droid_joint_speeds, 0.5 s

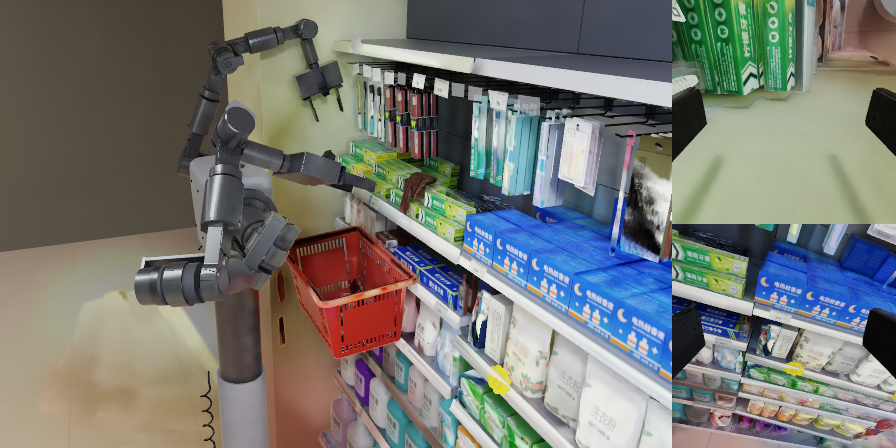R joints 144 38 -51 -115 130 90 27, 183 -504 226, 93 -2 -37, 9 -96 27, 94. L joints 110 -102 95 57 -13 85 90, 464 390 232, 31 0 -95, -95 3 -31, 94. Camera -337 -1654 597, 35 87 -34, 93 -38 0

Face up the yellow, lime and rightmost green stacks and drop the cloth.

[0.00, 0.00, 0.00, 0.00, 0.00, 0.00, 0.00, 0.00, -0.17, -0.04, -0.04, 0.37, -0.21, -0.44, -0.49, 0.00]
